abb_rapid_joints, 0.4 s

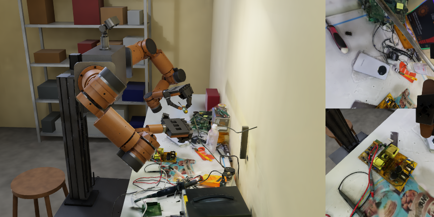R joints 134 -80 -10 85 -46 -74 -47, 319 -20 135, -31 45 -84, -94 0 34, 55, tips -96 -73 150, -106 -129 156, -83 -148 152, -37 -90 43, -19 -109 35. L joints -117 -66 4 96 -95 94 -111, 373 189 239, 32 -34 -88, 94 22 26, 19, tips -95 79 144, -92 109 144, -57 109 138, -37 90 42, -18 109 35. Camera 435 -1776 951, -10 93 -34, 99 11 0
T_ROB_R: MoveAbsJ [134.1,-80.0,-10.2,84.9,-46.4,-74.1,-47.4], vmax, fine, tool0;
T_ROB_R: g_MoveTo 55.3;
T_ROB_R: Set_thumb [-96.3,-73.0,149.9];
T_ROB_R: Set_index [-105.9,-128.9,155.9];
T_ROB_R: Set_middle [-82.7,-147.6,151.8];
T_ROB_R: Set_ring [-37.0,-90.2,42.7];
T_ROB_R: Set_little [-18.8,-108.9,35.0];
T_ROB_L: MoveAbsJ [-116.8,-66.3,4.0,95.9,-95.5,93.9,-110.6], vmax, fine, tool0;
T_ROB_L: g_MoveTo 18.5;
T_ROB_L: Set_thumb [-95.3,78.8,144.3];
T_ROB_L: Set_index [-92.0,108.7,144.1];
T_ROB_L: Set_middle [-56.8,109.3,138.1];
T_ROB_L: Set_ring [-37.0,90.4,41.8];
T_ROB_L: Set_little [-18.3,108.9,34.8];

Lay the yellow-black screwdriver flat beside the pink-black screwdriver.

T_ROB_R: g_MoveTo 54.2;
T_ROB_R: Set_thumb [-96.3,-73.1,149.8];
T_ROB_R: Set_index [-106.4,-129.6,156.1];
T_ROB_R: Set_middle [-82.5,-147.3,151.8];
T_ROB_R: Set_ring [-37.0,-90.3,43.2];
T_ROB_R: Set_little [-19.1,-109.2,34.6];
T_ROB_L: MoveAbsJ [-111.4,-69.7,10.9,88.3,-98.2,98.7,-115.9], vmax, fine, tool0;
T_ROB_L: g_MoveTo 17.1;
T_ROB_L: Set_thumb [-95.4,78.9,144.2];
T_ROB_L: Set_index [-92.1,108.9,144.3];
T_ROB_L: Set_ring [-37.1,90.6,42.2];
T_ROB_L: Set_little [-18.7,109.3,34.3];
